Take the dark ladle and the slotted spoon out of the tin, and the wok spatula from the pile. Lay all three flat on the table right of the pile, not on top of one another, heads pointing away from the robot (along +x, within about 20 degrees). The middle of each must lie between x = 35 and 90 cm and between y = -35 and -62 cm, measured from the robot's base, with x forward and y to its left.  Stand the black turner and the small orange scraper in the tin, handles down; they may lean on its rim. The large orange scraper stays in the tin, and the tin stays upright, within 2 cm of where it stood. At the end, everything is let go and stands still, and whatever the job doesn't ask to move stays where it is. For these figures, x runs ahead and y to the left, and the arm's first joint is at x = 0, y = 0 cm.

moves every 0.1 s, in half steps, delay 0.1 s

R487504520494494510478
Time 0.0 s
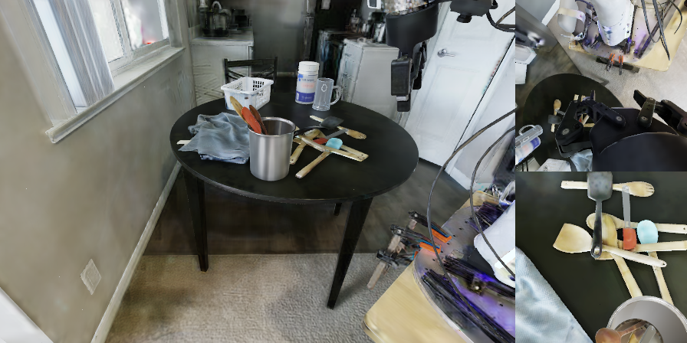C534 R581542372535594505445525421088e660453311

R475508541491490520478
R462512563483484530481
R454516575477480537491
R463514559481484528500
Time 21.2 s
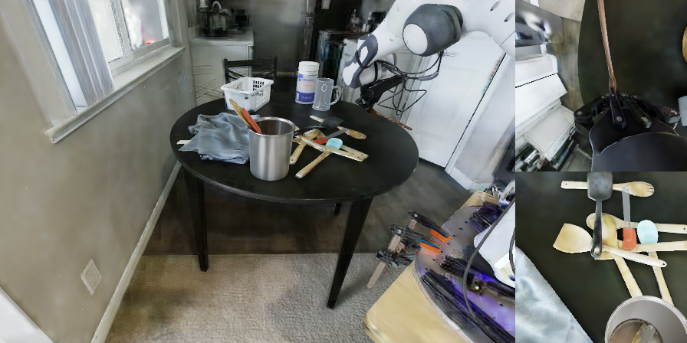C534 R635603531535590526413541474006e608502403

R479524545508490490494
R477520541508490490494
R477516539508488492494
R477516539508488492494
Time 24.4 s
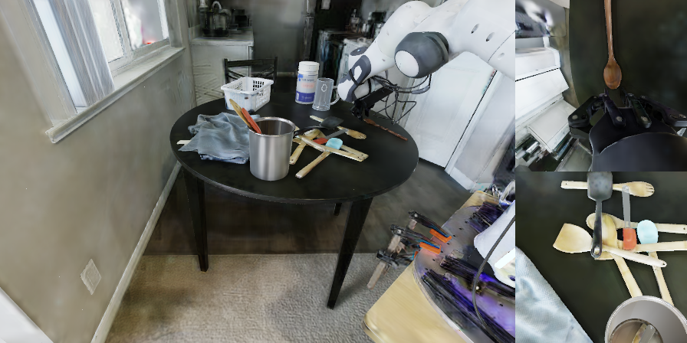C534 R633612538538587531416547472032e608513407

R500498496
R500498496
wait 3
R498468496
R496436494
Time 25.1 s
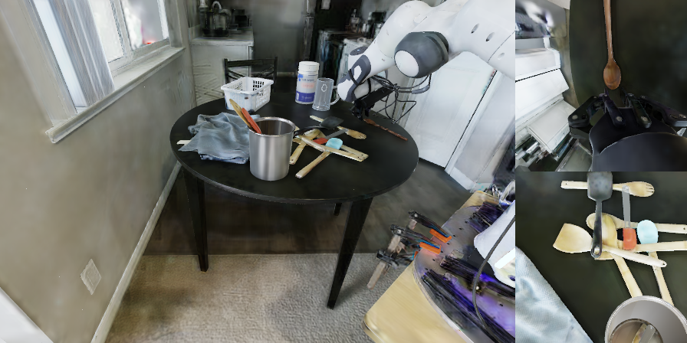C534 R633612537539587530416547472033e608512406

R484404486500498504500
R473386475500494506500
R455402457498488508540
R442426439496484510540
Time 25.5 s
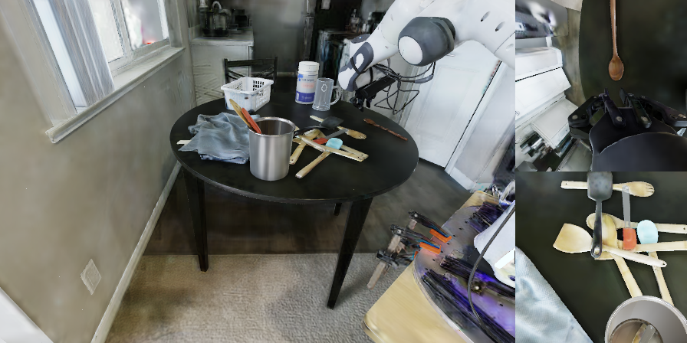C534 R630597537537587533416546473036e607503402

R438452434496480510540
R432468432496476510540
R430476434500474512533
R426478436500472514524
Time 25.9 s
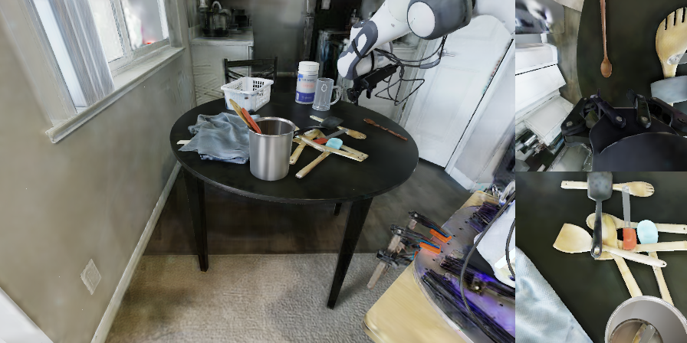C534 R622591528532589532416543466068e604492396

R443482449502476512515
R443476451502476512506
R441472451504476512500
R433470448504474514500
